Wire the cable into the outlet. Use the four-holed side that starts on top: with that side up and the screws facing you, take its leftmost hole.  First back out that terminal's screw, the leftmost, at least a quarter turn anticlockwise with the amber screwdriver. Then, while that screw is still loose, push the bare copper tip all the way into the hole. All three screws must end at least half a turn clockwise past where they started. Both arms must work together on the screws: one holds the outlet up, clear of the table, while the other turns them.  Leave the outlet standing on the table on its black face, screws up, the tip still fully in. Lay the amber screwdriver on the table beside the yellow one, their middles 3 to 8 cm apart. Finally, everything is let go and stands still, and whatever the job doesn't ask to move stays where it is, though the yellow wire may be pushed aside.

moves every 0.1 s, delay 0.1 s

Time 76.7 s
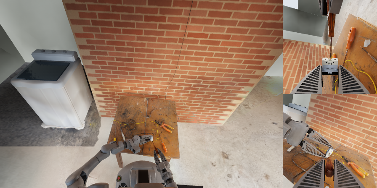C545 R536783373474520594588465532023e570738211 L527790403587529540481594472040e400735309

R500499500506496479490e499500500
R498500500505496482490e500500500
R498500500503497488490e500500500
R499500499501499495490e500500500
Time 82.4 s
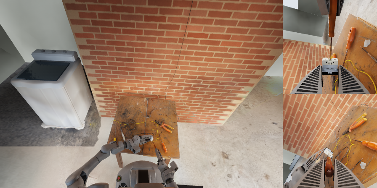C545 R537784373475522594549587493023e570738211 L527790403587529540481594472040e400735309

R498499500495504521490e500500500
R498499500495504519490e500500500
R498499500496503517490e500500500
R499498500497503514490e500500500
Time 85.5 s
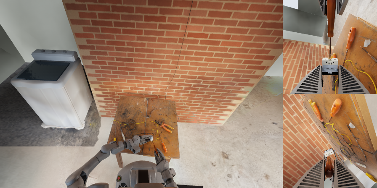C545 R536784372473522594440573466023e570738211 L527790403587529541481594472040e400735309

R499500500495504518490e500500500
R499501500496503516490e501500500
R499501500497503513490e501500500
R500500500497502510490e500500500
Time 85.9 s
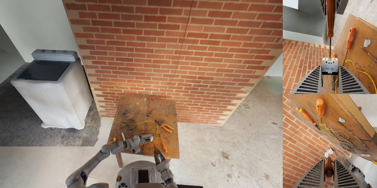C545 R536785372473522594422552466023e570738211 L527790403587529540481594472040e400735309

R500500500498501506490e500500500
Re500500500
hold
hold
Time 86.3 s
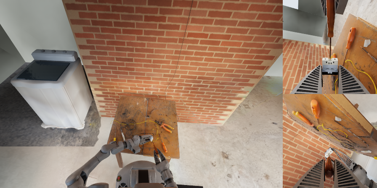C545 R536784372473522594418545466023e570738211 L527790403587529540481594472040e400735309

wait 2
L500501502
L499501503
L499500503
L500499503
L500501501
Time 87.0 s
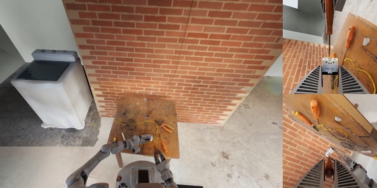C545 R536785372473522594418545466023e570738211 L526791404586530541481594472040e401735309

L500502499
L500502499
L500503498
L499503498
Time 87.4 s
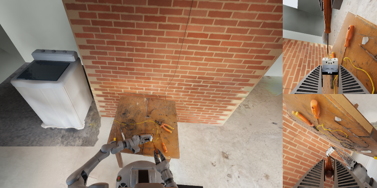C545 R536785372473522594418545466023e570738211 L525792404586530541481594472040e401735310

L499503497
L500502497
L501501498
hold
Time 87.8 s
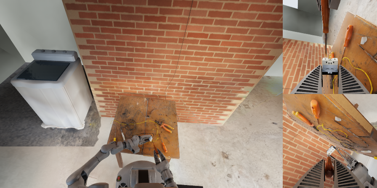C545 R536785372473522594418545466023e570738211 L525793404586529541481594472040e401736310

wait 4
Re500500500
R500500500501500499490e500500500
R500500500501499497490e500500500
R500500500502499495490e500500500
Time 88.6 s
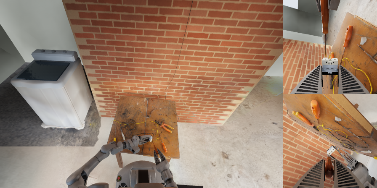C545 R536785372473522594418546466023e570738211 L525793403587529541481594472040e401736310

R500499500502499493490e500500500
R499499500502498492490e500500500
R498500500502498491490e500500500
R499501500503497489490e500500500
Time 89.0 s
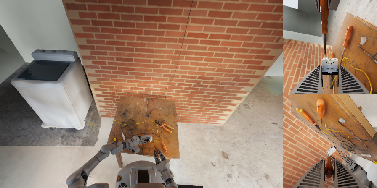C545 R536784372474522594424555466023e570738211 L525793403587529541481594472040e401736310

R499500500503497488490e500500500
R499500500504497487490e500500500
R499500500504497487490e500500500
R498499500504496486490e500500500
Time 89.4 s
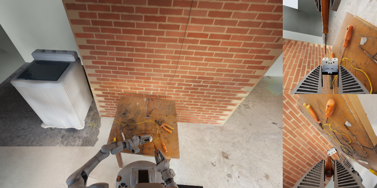C545 R537785372474522594436569466023e570738211 L525793403587529541481594472040e401736310

R498498500505496484490e500500500
R499499500505496483490e500500500
R499499500505496482490e500500500
R498499500505495481490e500500500
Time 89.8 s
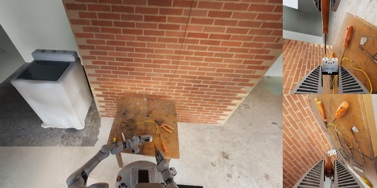C545 R537785373474522594457584468023e570738211 L525793403587529541481594472040e401736310

R498500500505495481490e500500500
R498499500505495480490e500500500
R499499500506495479490e500500500
R499499500506495479490e500500500
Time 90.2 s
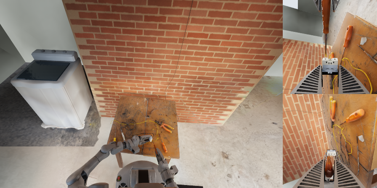C545 R537784373474522594485595473023e570738211 L525793403587529541481594472040e401736310

R498500500506495478490e500500500
R498500500506494477490e500500500
R498499500506494477490e500500500
R499499500506494477490e500500500
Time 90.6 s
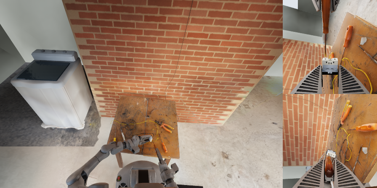C545 R537784373474522594519597483023e570738211 L525793403587529541481594472040e401736310

R499499500507494476490e500500500
R498500500507494475490e500500500
R498500500506495476490e500500500
R498499500506495476490e500500500
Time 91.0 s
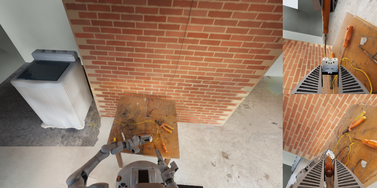C545 R537784373475522594553584495023e570738211 L525793403587529541481594472040e401736310

R498498500507494475490e500500500
R497498500507494475490e500500500
R497499500507494476490e501500500
R497499499507494476490e501500500
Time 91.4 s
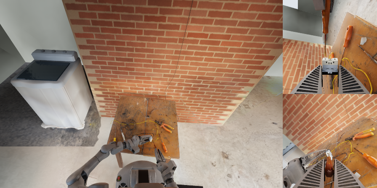C545 R537784373475522594580559507023e570738211 L525793403587529541481594472040e401736310

R497499499507493475490e500500500
R496499500506493475490e500500500
R498501500506494475490e500500500
R498500499506495476490e500500500
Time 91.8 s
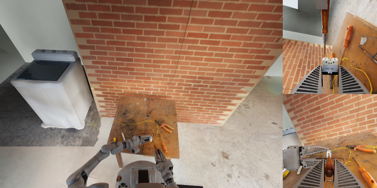C545 R537783373475521594595525520023e570738211 L525793403587529541481594472040e401736310

R498500499506495476490e500500500
R497500499506494477490e500500500
R496500499506494477490e500501500
R497501499506494477490e500500500
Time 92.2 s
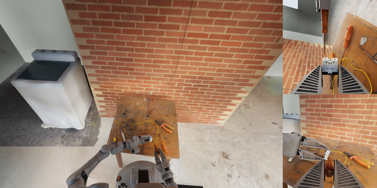C545 R537783373475521595595488528023e570737211 L525793403587529541481594472040e401736310

R497501499506494478490e500500500
R497501499506495478490e500500500
R498501500506495479490e500500500
R497501499505495480490e500500500
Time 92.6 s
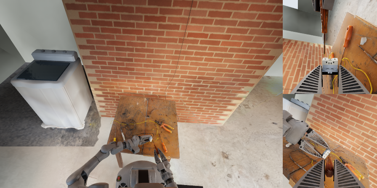C545 R536783373475520595584456532023e570737211 L525793403587529541481594472040e401736310

R497500500505495480490e501500500
R498501500505495481490e501500500
R497501499505496482490e500500500
R497501499504496482490e500500500
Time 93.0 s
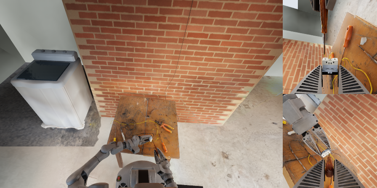C545 R536783373474520595565431532023e570737211 L525793403587529541481594472040e401736310

R497501499504496484490e500500500
R498502499504496485490e500501500
R498502499504496485490e501500500
R499501500503497486490e501500500
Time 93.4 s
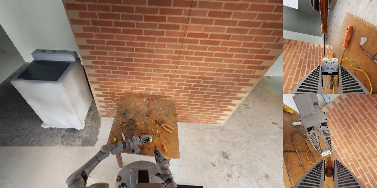C545 R536783372474520594546416530023e570737211 L525793403587529541481594472040e401736310

R499501500503497488490e500500500
R498501500503497489490e500500500
R498501500502497490490e500500500
R499501500502498492490e500500500
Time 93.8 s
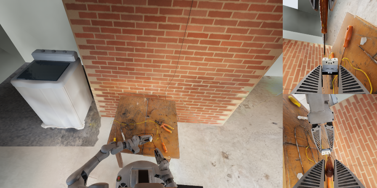C545 R535783372474520594530409528023e570737211 L525793403587529541481594472040e401736310

R499500500502498493490e500500500
R498500500502499494490e500500500
R499501500501499496490e500500500
Re500500500
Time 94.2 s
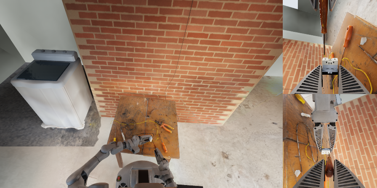C545 R535783372474520594521406526023e570737211 L525793403587529541481594472040e401736310

Re501500500
R499502500
R499502500
hold
hold
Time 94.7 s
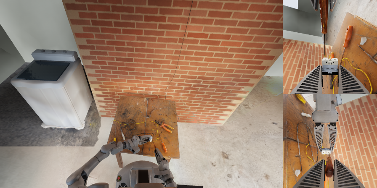C545 R535783372473520594520406526023e570738211 L525793403587529541481594472040e401736309

hold
L501499498
L501499497
L500500498
L499500499
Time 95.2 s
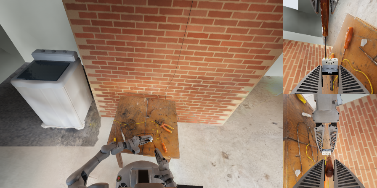C545 R535783372473520594520405526023e570738211 L526793402587529540481594472040e401736309

hold
L498501501
L499501501
hold
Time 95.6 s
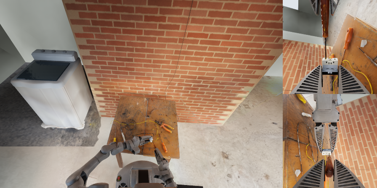C545 R535783373473520594520405526023e570738211 L526793402587529540482594472040e401736309

hold
L499500500
hold
hold
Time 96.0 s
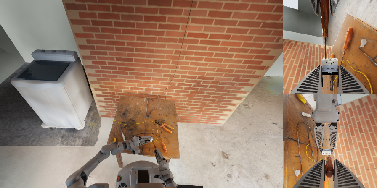C545 R535783373473520594520405526023e570738211 L526793402587529540481594472040e400736309

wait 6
Re500499500
R500499500499501505490e500499499
R500499500497503511490e500499499
R500499500496504516490e500499499
R501499500495504519490e500500500
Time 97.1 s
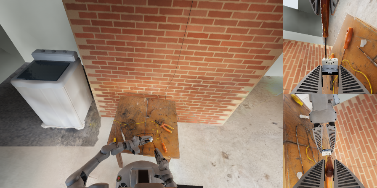C545 R535783372474520594530409528023e570738211 L526793402587529540481594472040e400735309

R501499500494505521490e500500500
R501499500494505523490e500500500
R502499500494506525490e500500500
R502499500494506525490e500500500
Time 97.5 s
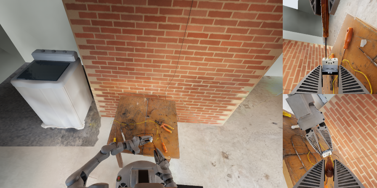C545 R535783372474520594559426532023e570738211 L526793402587529540481594472040e400735309

R502499500494505524490e500500500
R502499500494505522490e500500500
R502499500495505520490e500499500
R502499500495504517490e500499500
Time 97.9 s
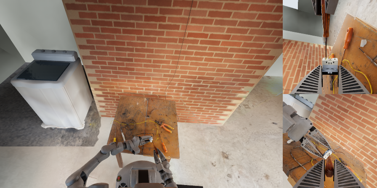C545 R535783373474520594583454533023e570738211 L526793402587529540481594472040e400735309

R502499500497503513490e500499500
R502500500498502507490e500500500
R502500500499501503490e500500500
R502499500
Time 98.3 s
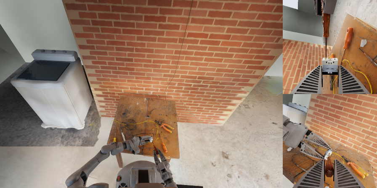C545 R535783373474521594589468532023e570738211 L526793402587529540481594472040e400735309

R502500500
hold
hold
hold
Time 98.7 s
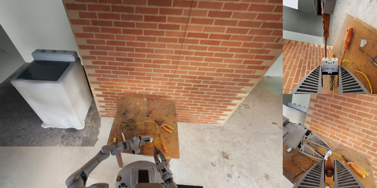C545 R535783373474521594590469531023e570738211 L526793402587529540481594472040e400735309

hold
R501500500500500501490e500500500
R501500500499501505490e500500500
R500500500497502510490e500500500
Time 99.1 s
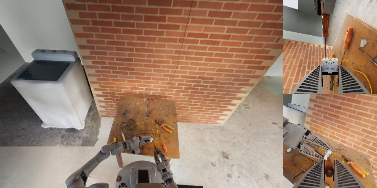C545 R536783373474521594590471531022e570737211 L526793402587529540481594472040e400735309

R500500500496504515490e500500500
R500500500495504519490e500500500
R500501500494505522490e500500500
R499501500494505523490e500500500
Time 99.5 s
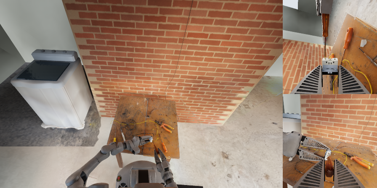C545 R536783373475521594596496527022e570737211 L526793402587529540481594472040e400735309

R499500500494505524490e500500500
R499500500494505524490e500500500
R499500500494505524490e500500500
R499500500494505522490e500500500
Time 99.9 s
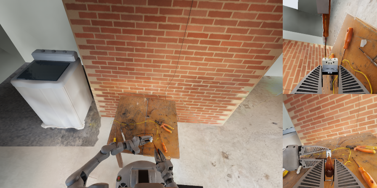C545 R537783373475521594593532518022e570737211 L526793402587529540481594472040e400735309

R499500500495504519490e500500500
R499500500496503517490e500500500
R499500500497502513490e500500500
R498499500498501507490e500500500
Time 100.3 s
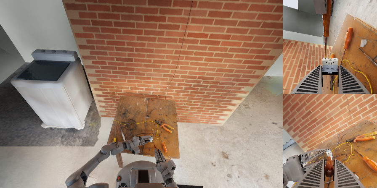C545 R537784373475521594581557509022e570737211 L526793402587529540481594472040e400735309

R498499500e499500500
hold
hold
hold
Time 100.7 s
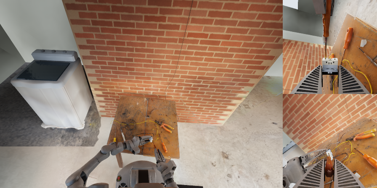C545 R537784373474522594579560508023e570737211 L526793402587529540481594472040e400735309

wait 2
R499499500500500502490e499500500
R499500500499501505490e499500500
R499500500498502510490e500500500
R501500500496504515490e500500500
R501500500495505519490e500500500
